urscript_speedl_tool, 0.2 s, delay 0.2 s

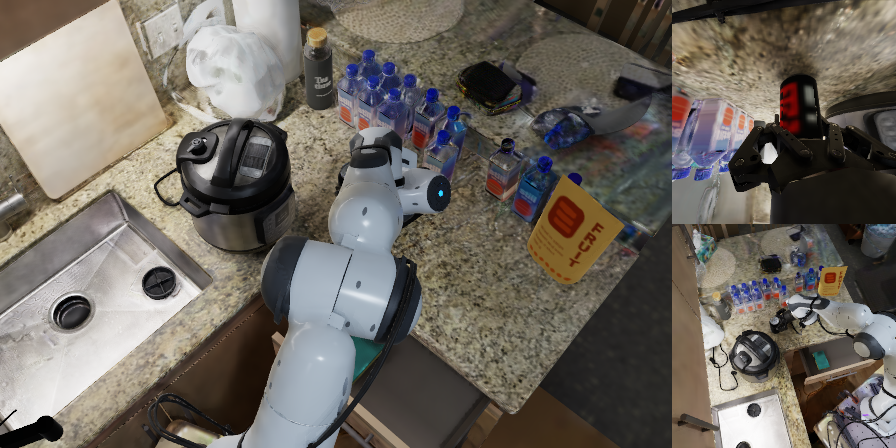R 23 1195 929, -46 65 60, -79 0 -61, 68. Camera 1422, -1 83 56, 100 1 0

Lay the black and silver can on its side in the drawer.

speedl(in_tool([0.036, 0.055, -0.118, 0.01, 0.66, -0.15]), a=5)
rq_move(175)
